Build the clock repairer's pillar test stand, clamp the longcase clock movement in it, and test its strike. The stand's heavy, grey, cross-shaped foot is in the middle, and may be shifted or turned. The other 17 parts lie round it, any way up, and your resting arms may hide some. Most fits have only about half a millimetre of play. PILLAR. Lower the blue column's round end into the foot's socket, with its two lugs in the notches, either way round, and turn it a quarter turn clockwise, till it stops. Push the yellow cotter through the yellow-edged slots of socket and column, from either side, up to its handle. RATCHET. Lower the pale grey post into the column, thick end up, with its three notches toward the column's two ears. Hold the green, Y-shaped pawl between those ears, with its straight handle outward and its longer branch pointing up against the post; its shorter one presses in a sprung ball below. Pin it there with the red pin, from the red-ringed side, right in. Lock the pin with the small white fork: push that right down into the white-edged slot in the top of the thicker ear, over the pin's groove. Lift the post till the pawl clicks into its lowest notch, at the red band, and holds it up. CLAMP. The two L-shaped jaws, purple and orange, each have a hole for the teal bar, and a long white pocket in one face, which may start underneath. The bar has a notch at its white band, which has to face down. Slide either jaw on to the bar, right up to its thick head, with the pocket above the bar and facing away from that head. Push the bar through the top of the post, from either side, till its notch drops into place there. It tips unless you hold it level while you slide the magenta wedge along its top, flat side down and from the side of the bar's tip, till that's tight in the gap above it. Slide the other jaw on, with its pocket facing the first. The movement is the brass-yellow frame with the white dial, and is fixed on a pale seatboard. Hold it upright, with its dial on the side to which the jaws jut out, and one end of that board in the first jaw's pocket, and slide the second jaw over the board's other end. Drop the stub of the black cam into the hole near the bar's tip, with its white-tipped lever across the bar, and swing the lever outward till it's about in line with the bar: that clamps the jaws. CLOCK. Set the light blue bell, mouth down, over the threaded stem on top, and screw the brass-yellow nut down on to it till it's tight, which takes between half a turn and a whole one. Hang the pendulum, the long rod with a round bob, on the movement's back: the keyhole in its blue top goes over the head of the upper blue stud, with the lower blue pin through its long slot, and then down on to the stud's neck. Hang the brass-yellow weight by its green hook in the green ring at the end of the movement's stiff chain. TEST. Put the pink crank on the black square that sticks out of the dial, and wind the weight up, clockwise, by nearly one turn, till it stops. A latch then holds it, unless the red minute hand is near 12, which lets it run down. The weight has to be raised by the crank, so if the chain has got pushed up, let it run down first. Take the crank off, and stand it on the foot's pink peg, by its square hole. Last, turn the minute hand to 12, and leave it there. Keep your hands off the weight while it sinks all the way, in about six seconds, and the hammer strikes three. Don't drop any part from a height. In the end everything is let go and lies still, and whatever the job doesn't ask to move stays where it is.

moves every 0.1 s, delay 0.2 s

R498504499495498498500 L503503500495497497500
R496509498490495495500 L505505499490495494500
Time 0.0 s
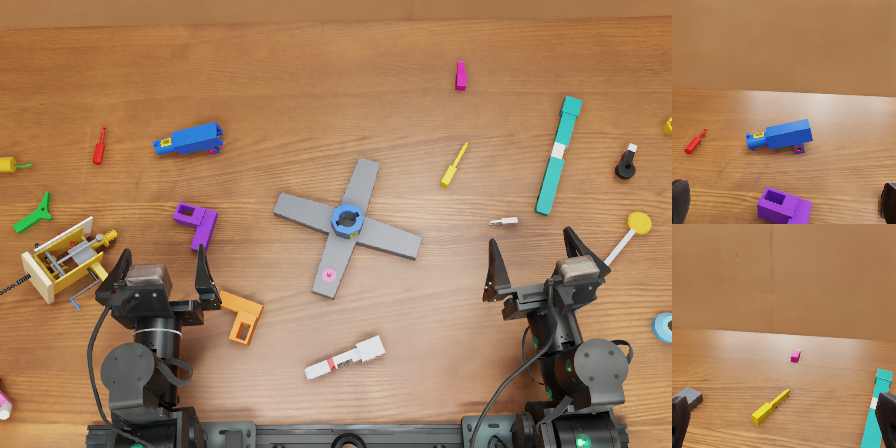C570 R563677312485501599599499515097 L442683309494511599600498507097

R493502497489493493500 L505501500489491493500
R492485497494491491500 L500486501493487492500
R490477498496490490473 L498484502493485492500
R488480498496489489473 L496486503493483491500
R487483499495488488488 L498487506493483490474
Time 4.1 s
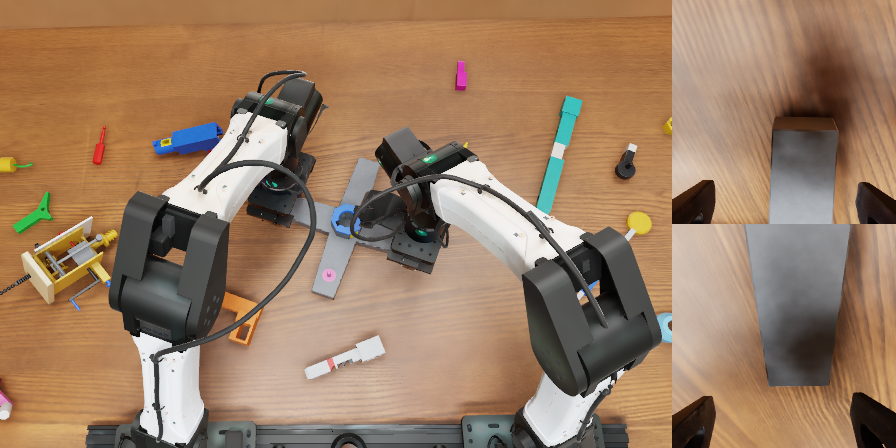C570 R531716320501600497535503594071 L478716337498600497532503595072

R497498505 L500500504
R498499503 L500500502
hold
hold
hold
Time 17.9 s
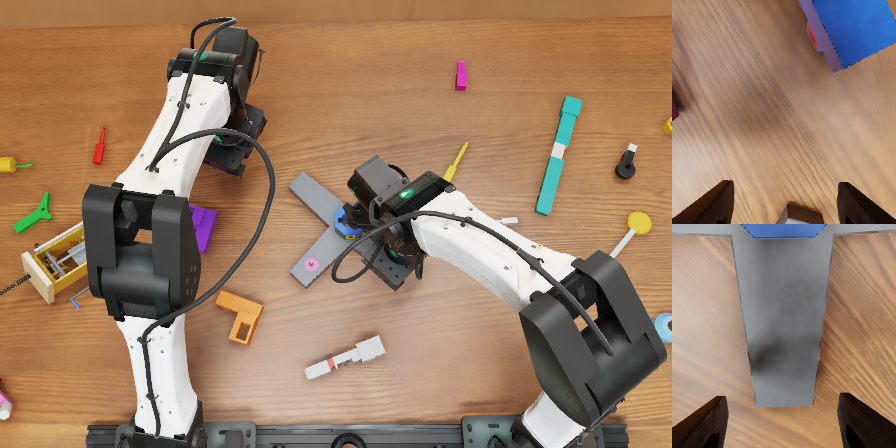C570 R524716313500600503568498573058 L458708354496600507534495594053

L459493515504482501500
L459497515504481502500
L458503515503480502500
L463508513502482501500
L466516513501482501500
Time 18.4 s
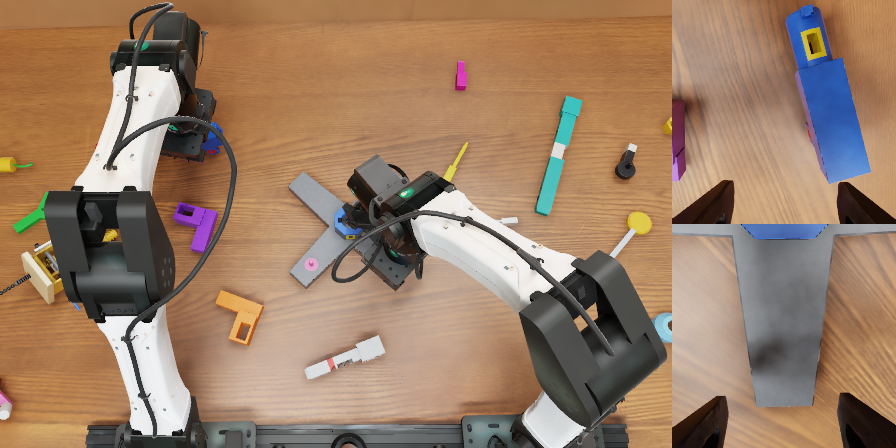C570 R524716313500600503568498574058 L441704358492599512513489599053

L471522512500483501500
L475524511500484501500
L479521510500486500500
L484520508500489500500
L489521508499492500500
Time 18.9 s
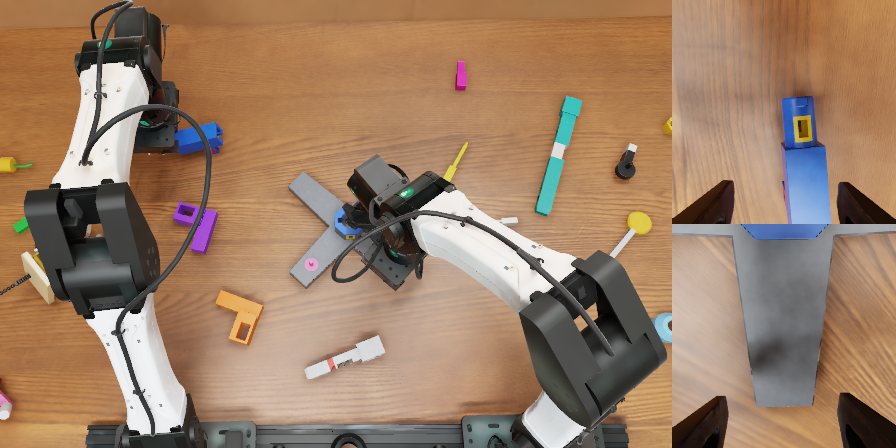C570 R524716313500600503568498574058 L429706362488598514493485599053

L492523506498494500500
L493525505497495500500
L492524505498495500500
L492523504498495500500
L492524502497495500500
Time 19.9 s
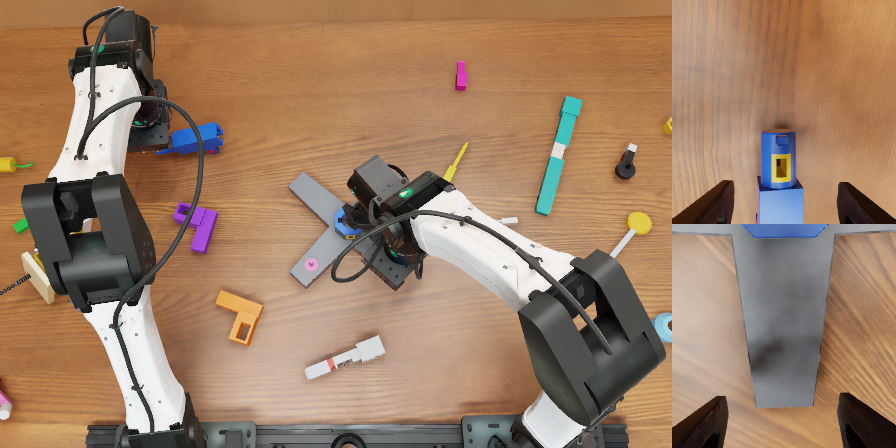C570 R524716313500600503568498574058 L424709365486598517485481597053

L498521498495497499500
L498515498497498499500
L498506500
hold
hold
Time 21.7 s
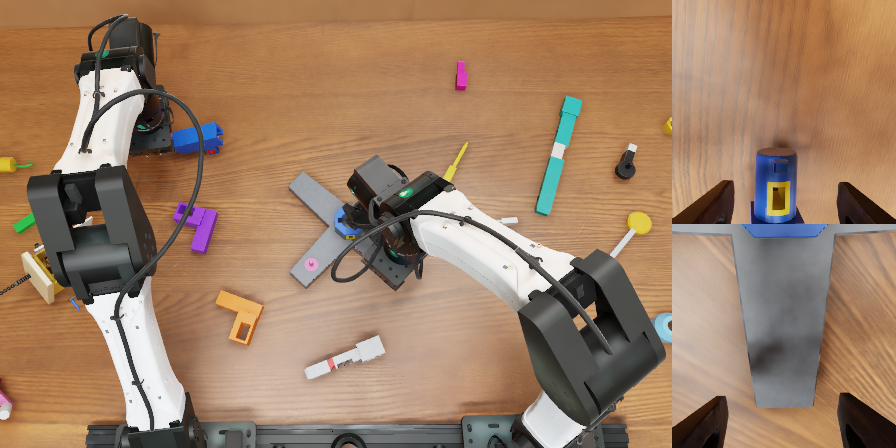C570 R524716313500600503568498574058 L423716367486598515482483597053

L498520494496500499500
L499520492496500499500
L499516493497500499500
L499514493497501499500
L499516493497501499500
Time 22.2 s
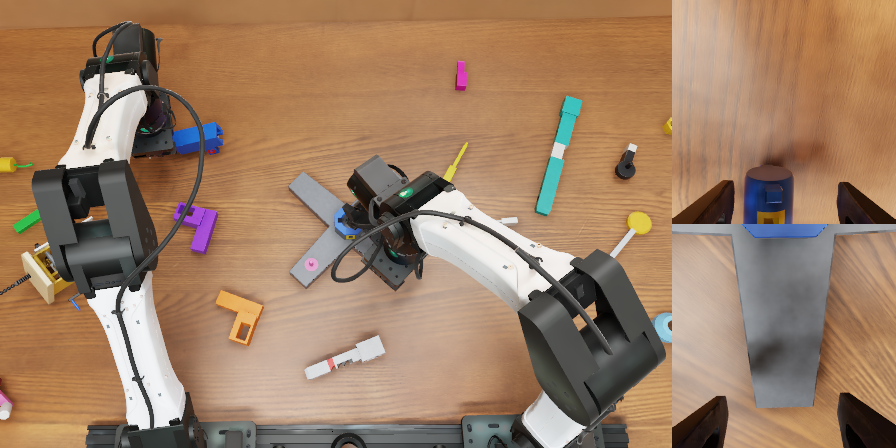C570 R524716313500600503568498574058 L422721368486598515482483597053

L499518492496501499500
L500517491496501499500
L500514491496501499500
L500511491497501499500
L500510491497501499500
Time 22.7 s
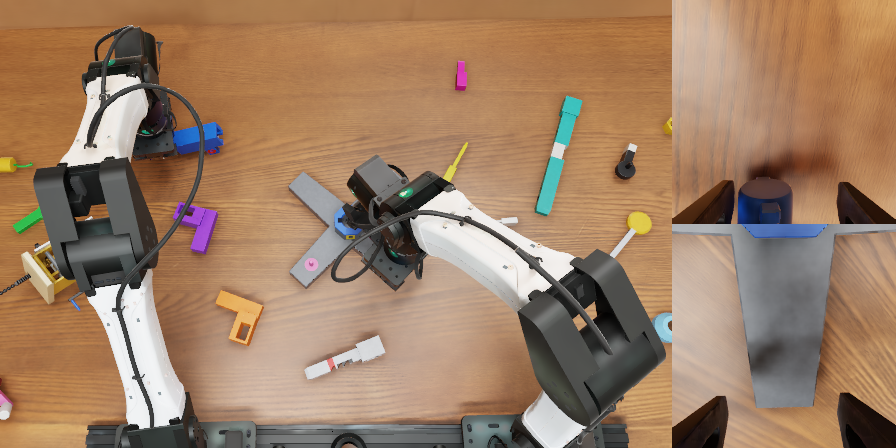C570 R524716313500600503568498574058 L422723368486598515482482597053

L500509491497501499500
L500508491497501499500
L500506494
L501503497
hold
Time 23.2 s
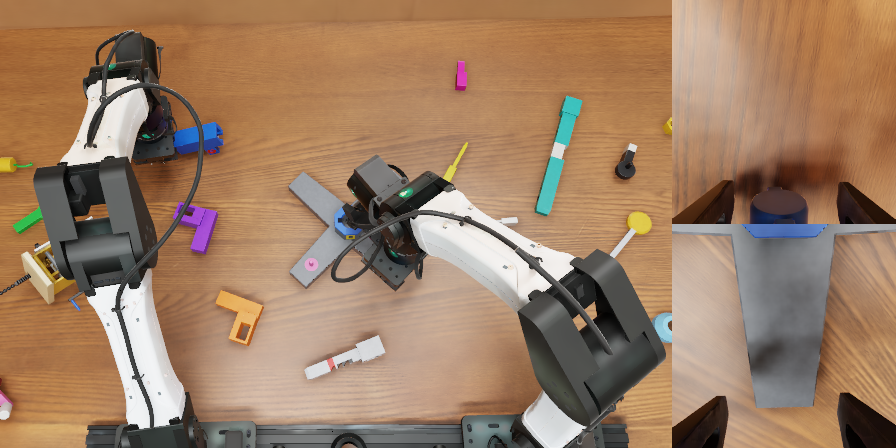C570 R524716313500600503568498574058 L422725367486598513481484597053

hold
hold
hold
hold
L500499500500500500460
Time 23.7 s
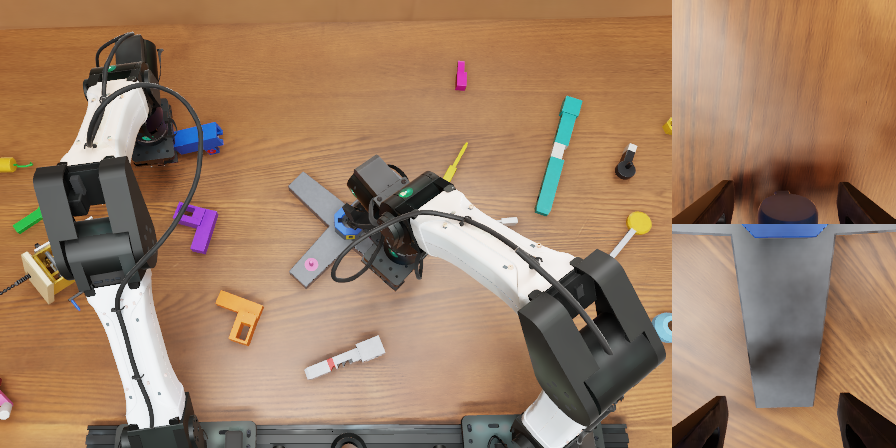C570 R524716313500600503568498574058 L422726366487598513482485597053

L500499500500500500460
L500499500500500500470
L500499500500500500476
L500499500500500500476
L500499500500500500476
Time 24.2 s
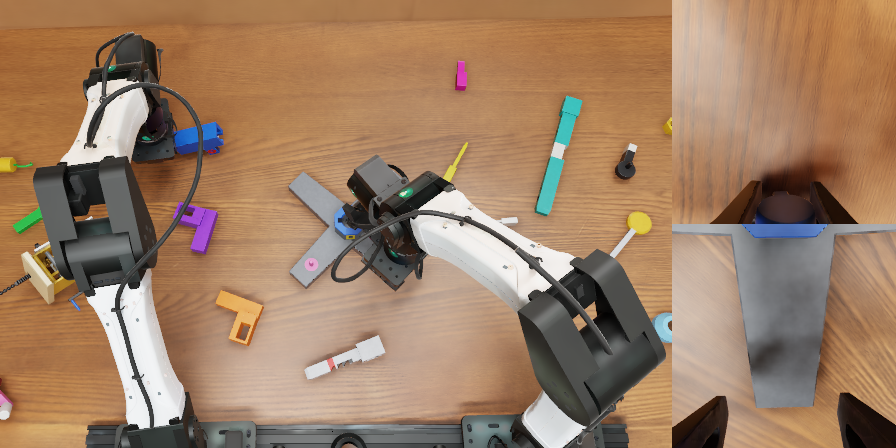C570 R524716313500600503568498574058 L422726366487598513482485597026

L506492501
L512485502501499500490
L518485504
L520486505
L523486506503500501490
L519486506503499501490
L513488504503498501490
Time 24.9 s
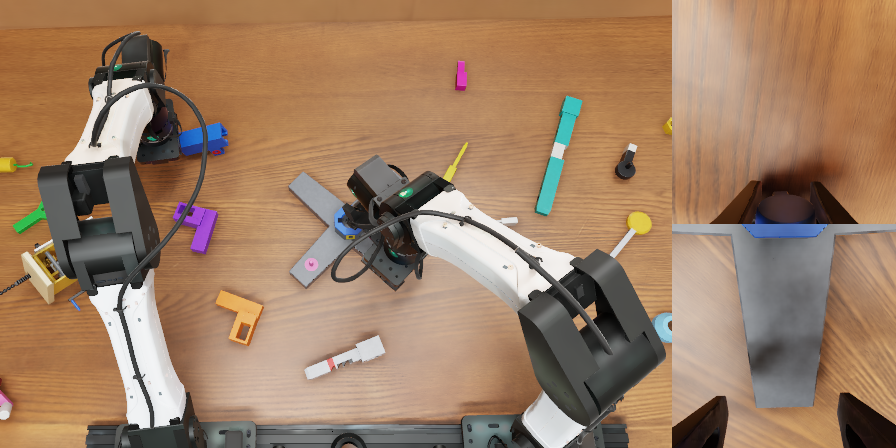C570 R524716313500600503568498574058 L425726366488599511482487597026

L509490504503498501490
L509493504503498501490
L510495503502498501490
L512497503
L512498503
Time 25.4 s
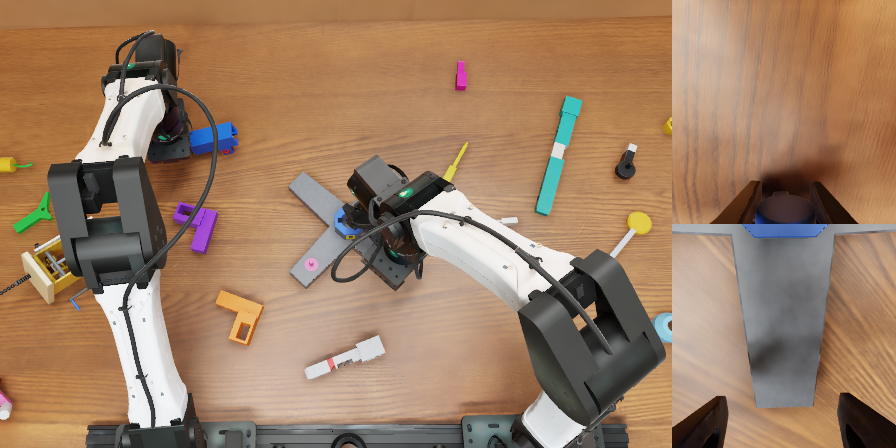C570 R524716313500600503568498574058 L428726366488599511482486597026

L510498502
L509497501
L508498500
L508498500
L508498500
L508498500
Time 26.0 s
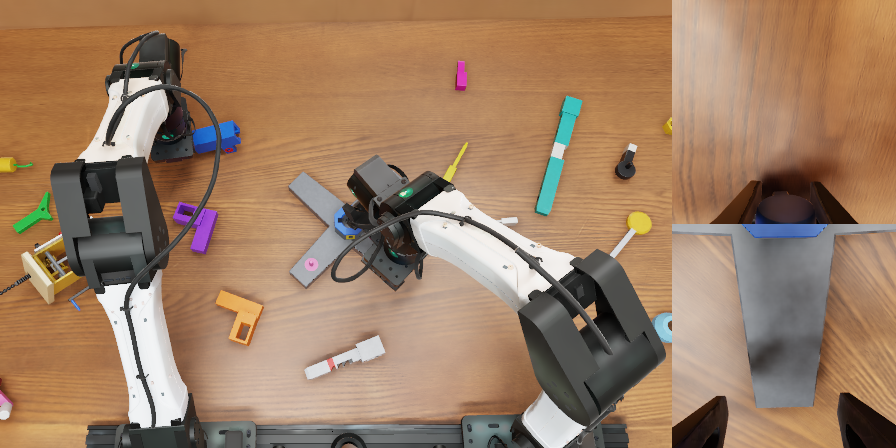C570 R524716313500600503568498574058 L429726367487598512481485597026

L505498500
L503498500
L500498500
L499498500
L499498500
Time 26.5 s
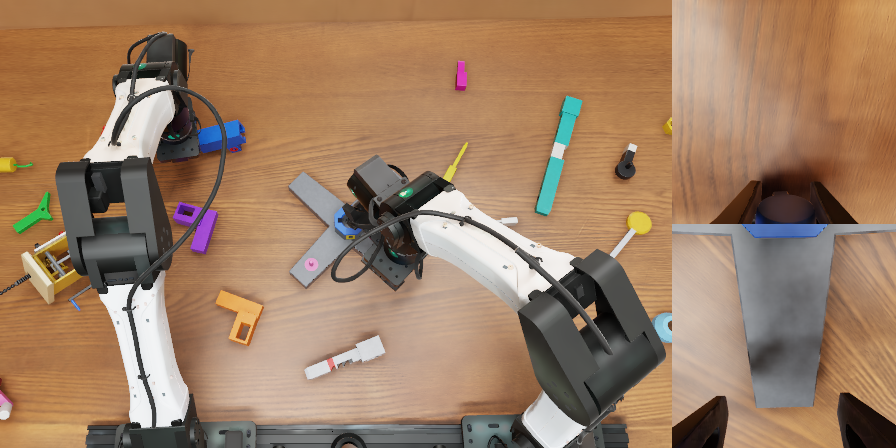C570 R524716313500600503568498574058 L431726367487598513481485597026

L499498500
L499498500
L500498500
L500498500
L500498500
L500498500
L500498500
L500499500500500500521
L500500500500500500521
L500500500500500500517
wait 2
L499499501
hold
L499498501
L500488500
L501478499
L502466501
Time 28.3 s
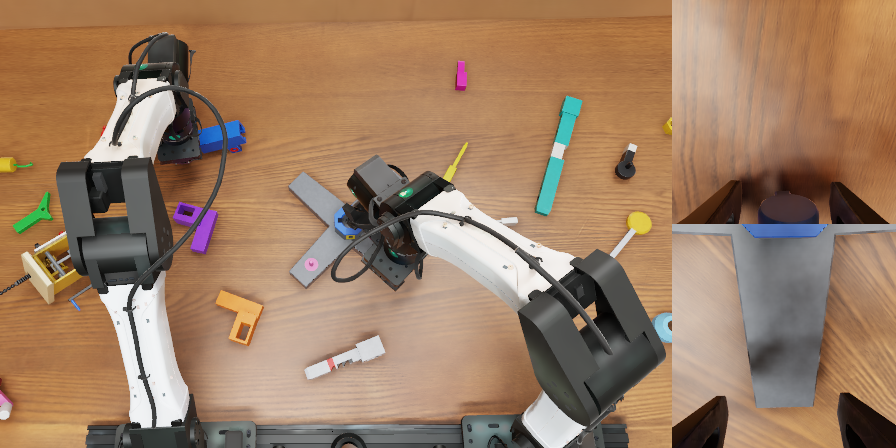C570 R524716313500600503568498574058 L432726366487598512481486597045

L502455506505500500500
L501462511507500500500
L501474512506500500500
L500487509504500500500
L500492507
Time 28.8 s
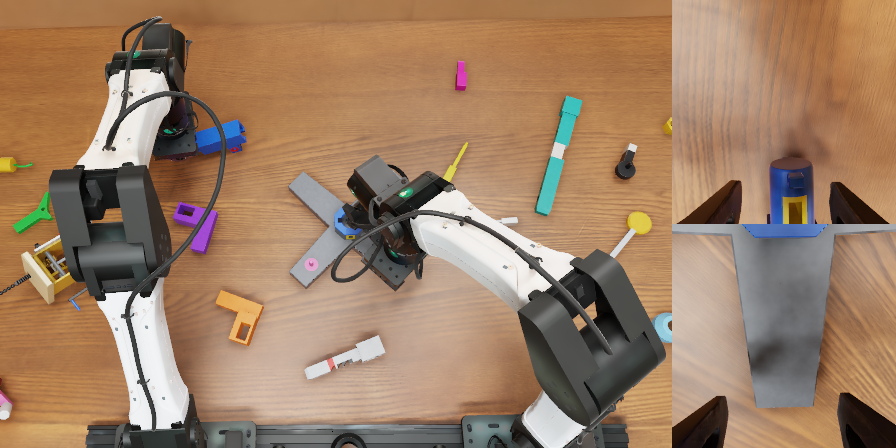C570 R524716313500600503568498574058 L432717364487599510481487597045

L500493506
L500493507
L500494506
L500496504
hold
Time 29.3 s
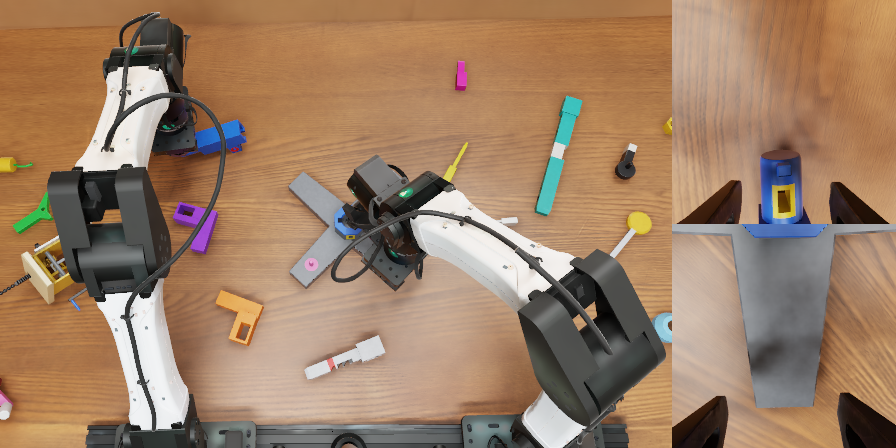C570 R524716313500600503568498574058 L432715365487598512481485597045

hold
hold
L504498501498501494517
L507496502497501489517
L511495504496502483508
L514502502494502479500
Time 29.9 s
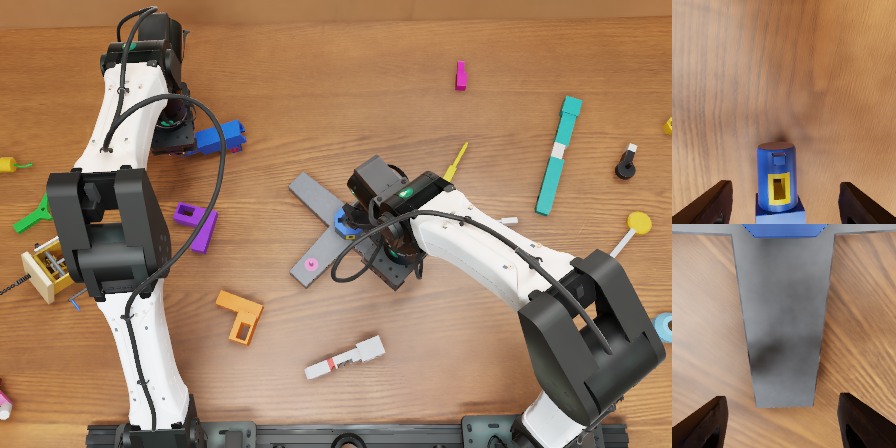C570 R524716313500600502568498574058 L433712366489599513481485597058

L514507500492502476500
L514508500492502475500
L511513501495502480500
L509519502497502486500
L506523500497502491500
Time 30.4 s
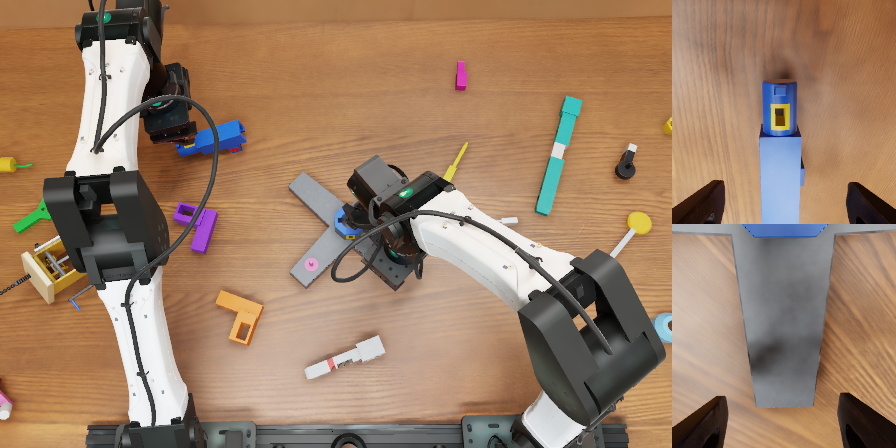C570 R524716313500600502568498574058 L439705367513599508479495598062

L504526499496502493500
L502528498496502495500
L500528497495501496500
L499528494494501497500
L498527494494501497500
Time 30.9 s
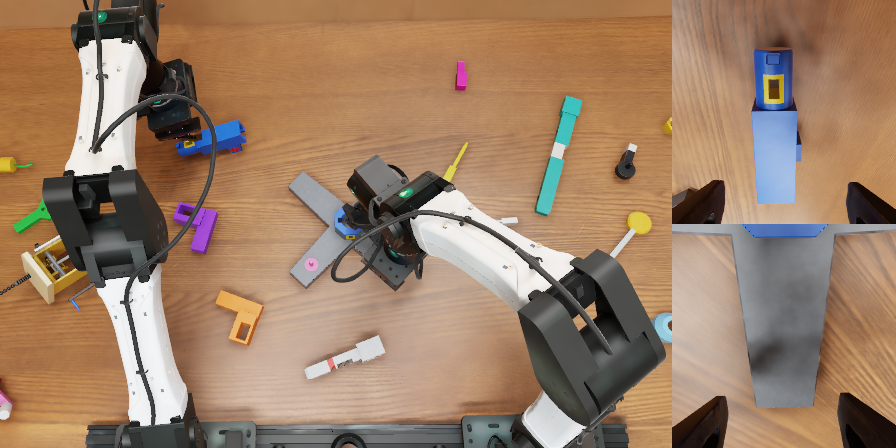C570 R524716313500600502568498574058 L442705368522597510480494598062

L498526494494501498500
L497526494494501498500
L497526494494501498500
L497523495495501498500
L497513497497501499500
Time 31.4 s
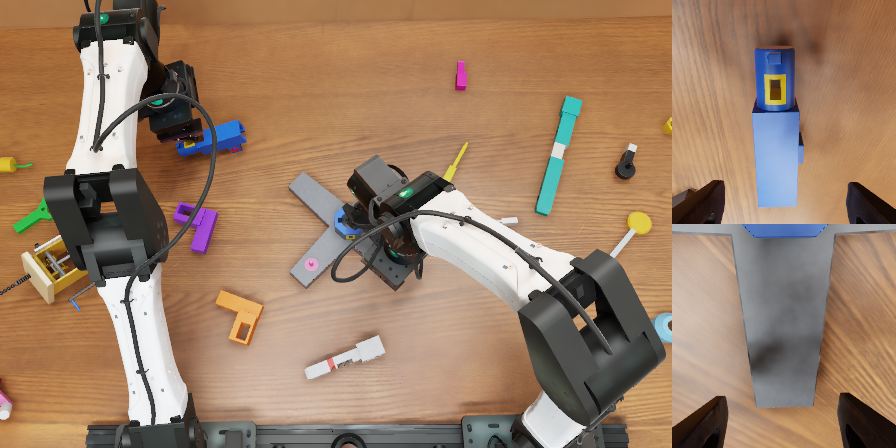C570 R524716313500600502568498574058 L443706368523597509480495598062

L497503499
hold
hold
hold
L503507501
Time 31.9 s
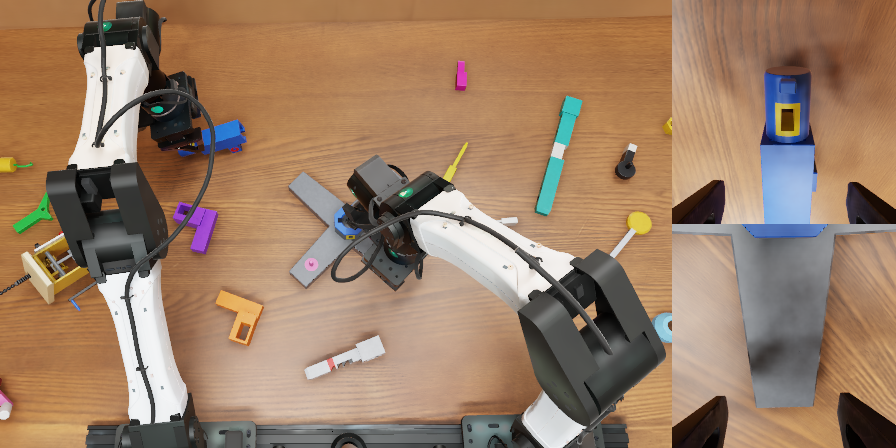C570 R524716313500600502568498574058 L442712367524597504482500598062

L505514502
L506515500
L507514499
L507513499
L507513499
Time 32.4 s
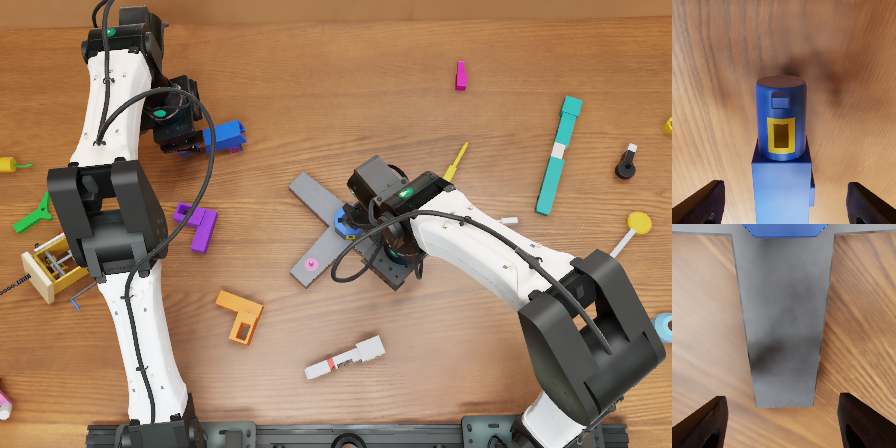C570 R524716313500600502568498573058 L442715368524597505482499598062

L507511499
L507509499
L508509499
L509510499
L509511499
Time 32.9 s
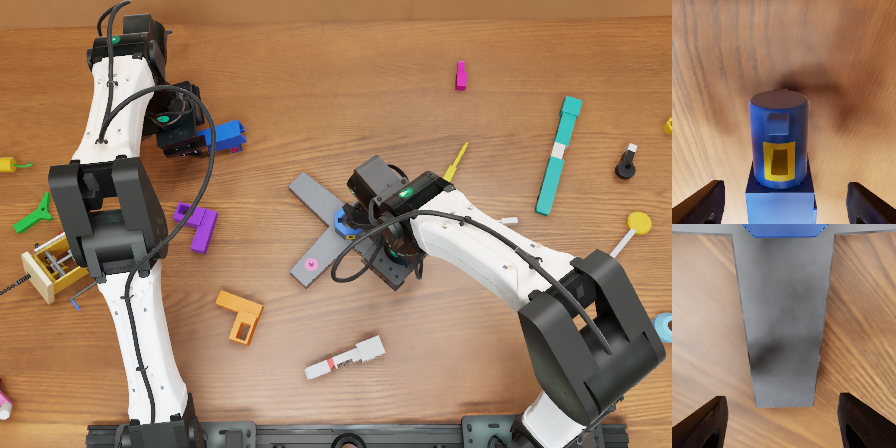C570 R524716313500600502568498573058 L442719368524597506482499598062

L509510499
L509508499
L509506498
L509505499
L509504499
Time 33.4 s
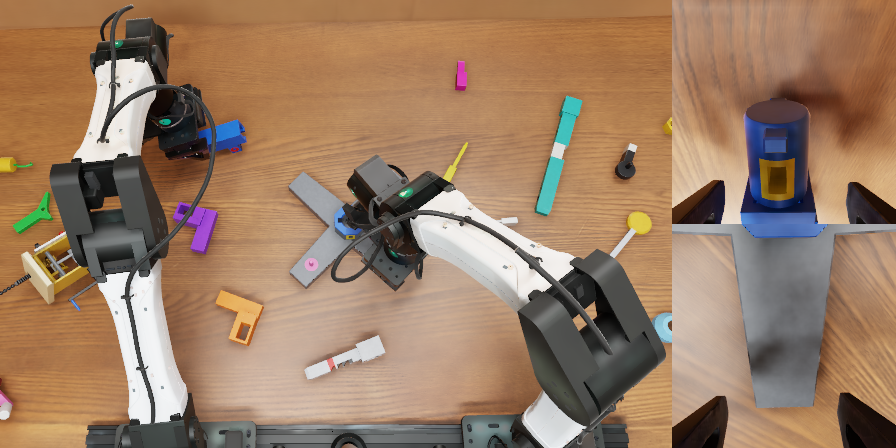C570 R524716313500600502568498573058 L442721368524597506482499598062

L509504499
L507504499
L503503499
hold
hold
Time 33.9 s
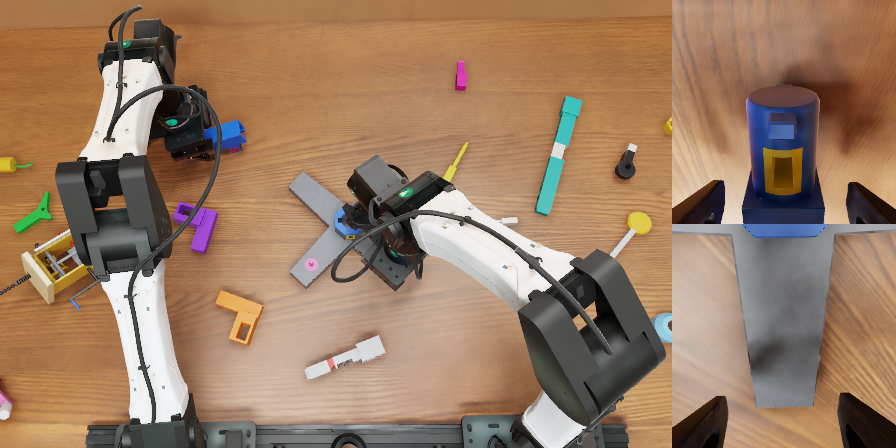C570 R524716313500600502568498573058 L444722368524597505482500598062

hold
hold
L499500500500499500460
L499500500500499500460
L499500500500500500460
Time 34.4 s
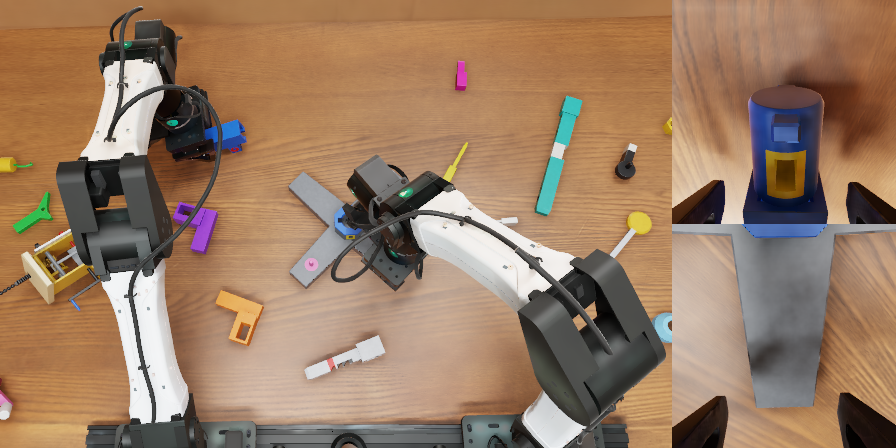C570 R524716313500600502568498573058 L445722368524597505481500598051

L499499500500500500471
L499499500500500500471
L499499500500500500471
L500493499
L501486499
L500481501
L500475502
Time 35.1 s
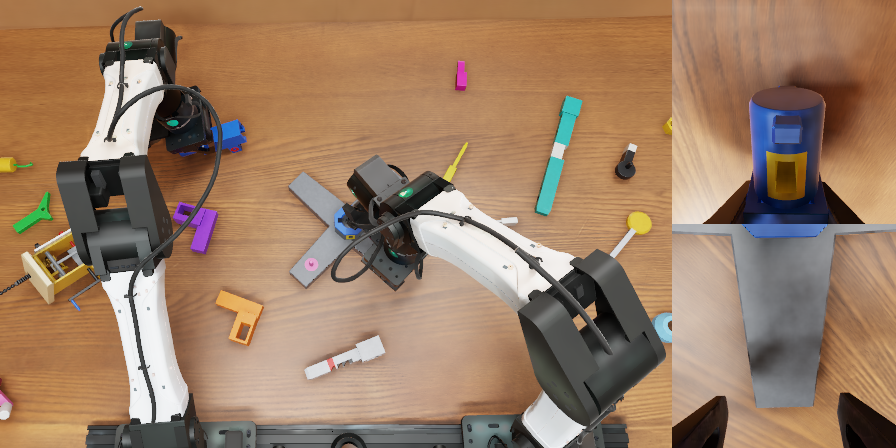C570 R524716313500600502568498573058 L445722367525597504481501598030

L500476507504501500490
L500481508504501500490
L500485507504501500490
L500487507504500500490
L500488505503500500490
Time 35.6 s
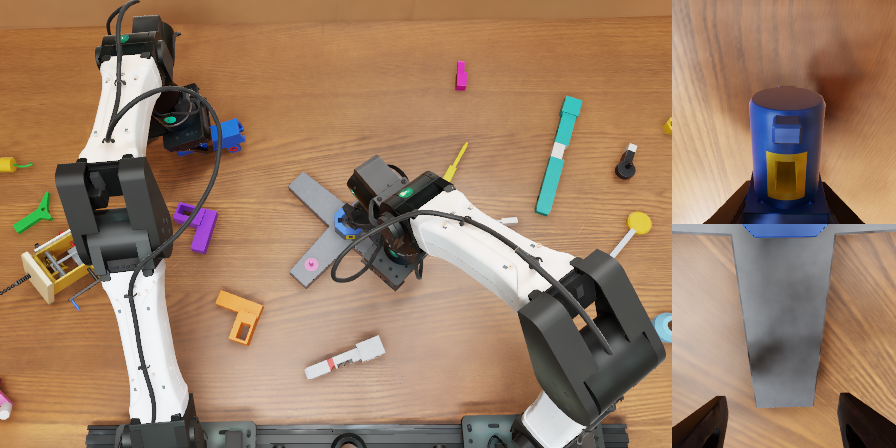C570 R524716313500600502568498573058 L445719366525597502481503598030

L500489505503500500490
L500489505503501500490
L500492504
L500494502
L500496501
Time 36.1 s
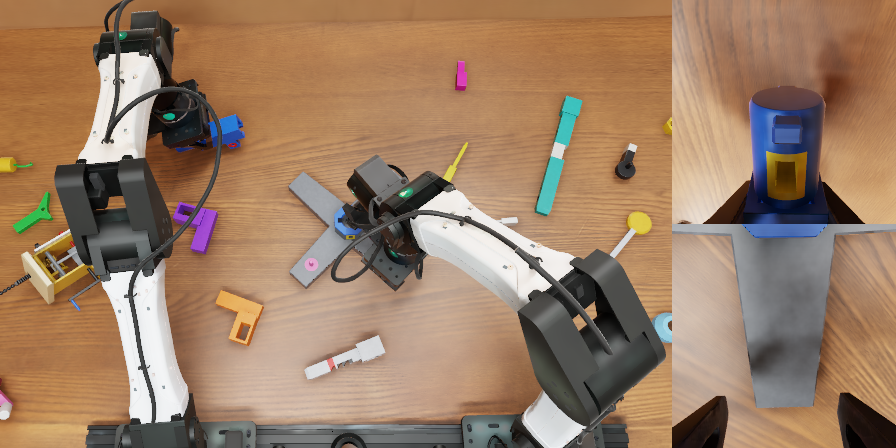C570 R524716313500600502568498573058 L445717367524597504481501598030

L500497500
L501497500
L501497501
L500497501
L500497501
L500498500
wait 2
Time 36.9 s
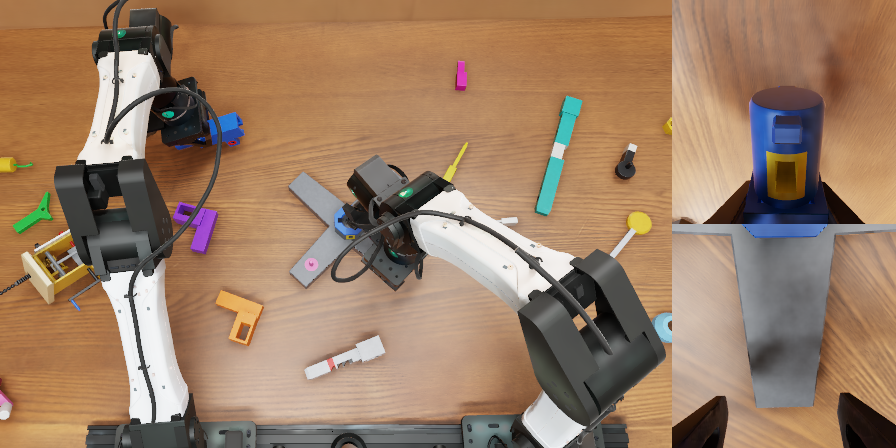C570 R524716313500600502568498573058 L444717368524597504481500598030

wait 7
R499490504500497504500 L515497495499501495490
R498480509500494509500 L530496491499503489490
R497476511501494511500 L534496491499503487490
R493467517503492514500 L540494490499503485490
R490461518503490516500 L543493488498503483490
R489458521504489518500 L544491486498503483490
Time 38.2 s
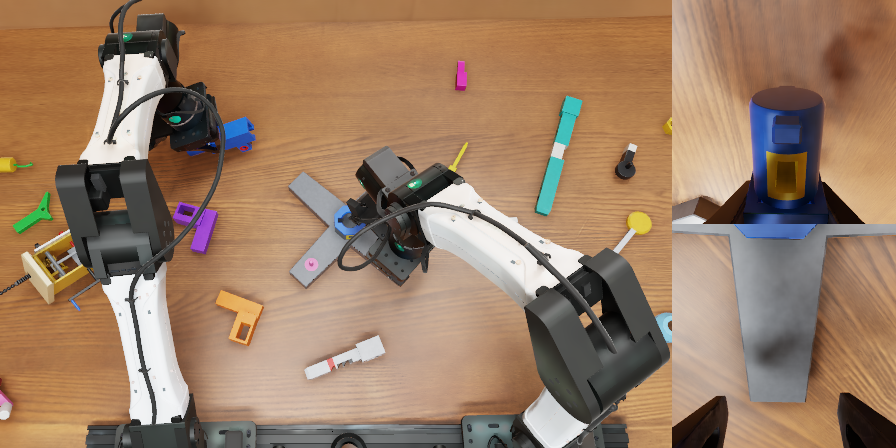C570 R524714314496600500566503575058 L451716364533594502484504599030

R488458522504488519500 L546489485497503482490
R487458522504487519500 L546487483497503481490
R487459522504487519500 L544487483496502481490
R486462523504486519500 L543486482495502480490
R486466523503486519500 L544485481495501480490
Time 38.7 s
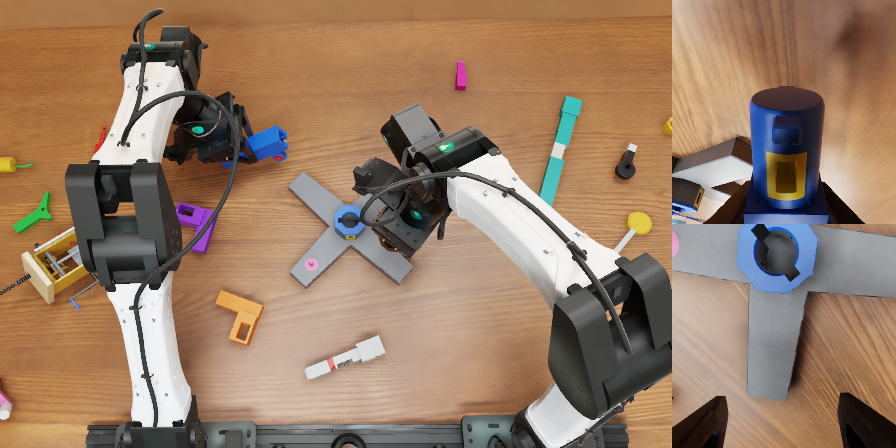C570 R522702322478598500556513582058 L467713358552586496491510599030

R486472522502486517500 L541485481495501481490
R485473523501486518500 L541482479494501480490
R483471526502485520500 L541480479494501479490
R485476521502488518500 L531484484495500483490
R483478520503487519500 L530484484494500484490
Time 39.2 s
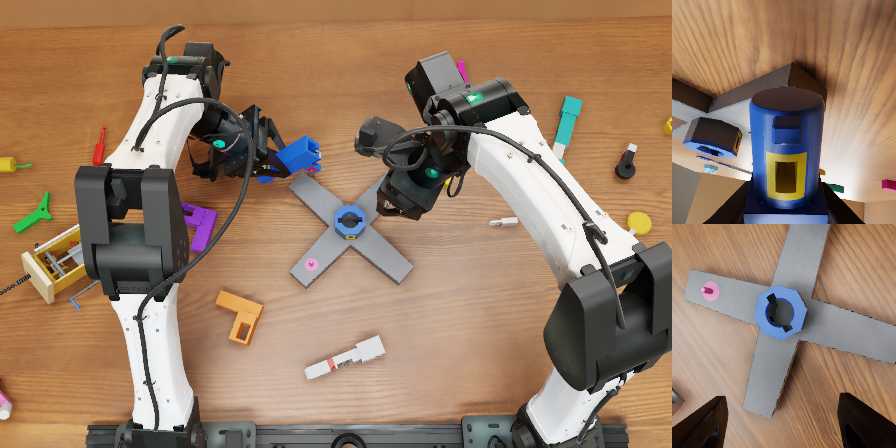C570 R518690332460591497541521589058 L481708349569572489498517599030

R481478520502485521500 L529483483493500484490
R484482517502488517500 L523486487494499487490
R484486514503489517500 L523486488494499487490
R483487511502489517500 L520486488494499487490
R483488511502490517500 L520487487494500488490
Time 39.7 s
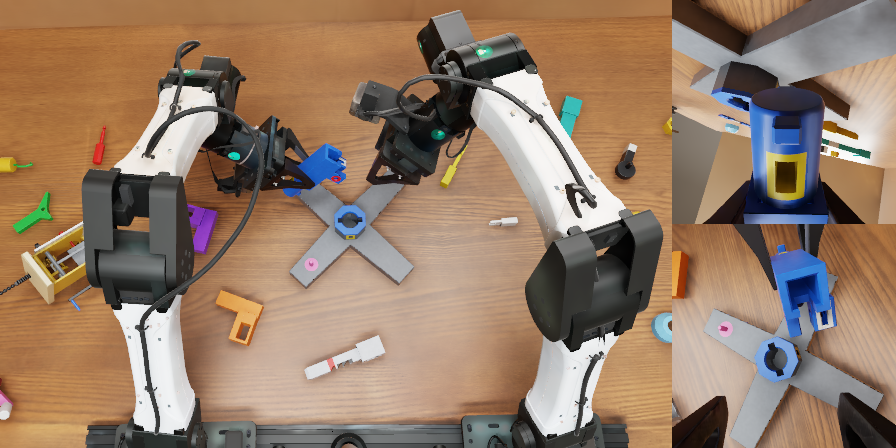C570 R513683340445583492526526593058 L491703343579560485502522598030

R488491509502492514500 L517489490495500490490
R489495505501494511500 L512492495496499493490
R489496503501496509500 L508495498497499495490
R490498502501497507500 L505497499497499496490
R490500501501497506500 L505498499497499497490
